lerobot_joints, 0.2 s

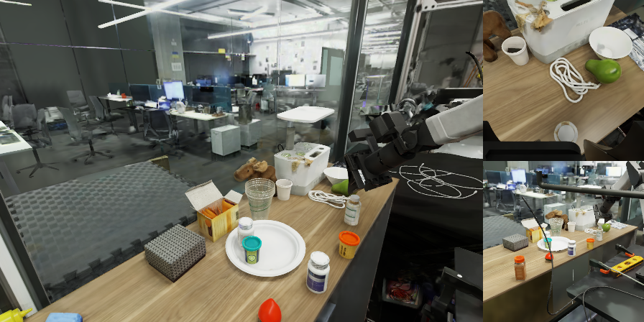R joints -31 121 83 -6 1 1, 455 -274 128, 61 -38 -69, -53 -85 0, 57. Camera 300 416 472, 63 -69 -36, -75 -66 -2
{"j1.pos": -30.7, "j2.pos": 120.6, "j3.pos": 83.3, "j4.pos": -6.3, "j5.pos": 1.0, "j6.pos": 0.5, "grip.pos": 77}

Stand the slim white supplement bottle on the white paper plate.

{"j1.pos": -31.5, "j2.pos": 121.0, "j3.pos": 84.6, "j4.pos": -6.6, "j5.pos": 0.3, "j6.pos": -0.3, "grip.pos": 78}
